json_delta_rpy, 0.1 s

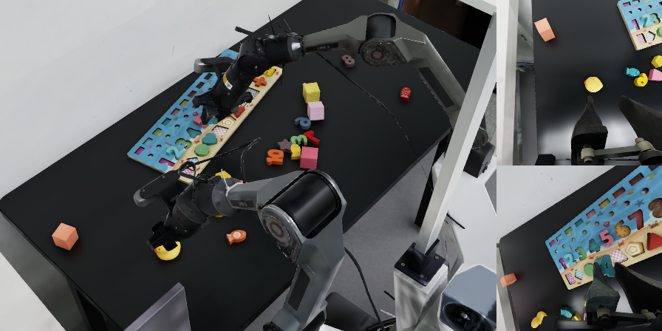R 488 -32 76, 40 17 -90, -34 -88 -32, 27. L 310 264 105, 44 -8 -89, -15 -99 1, 49. Camera -267 723 1117, 43 -50 -75, -77 -64 -1

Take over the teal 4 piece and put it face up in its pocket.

{"right": {"position": {"x": 9.9, "y": 3.2, "z": -6.0}, "rotation": {"roll": -4.8, "pitch": -3.0, "yaw": 4.4}, "grip": 0.00}}
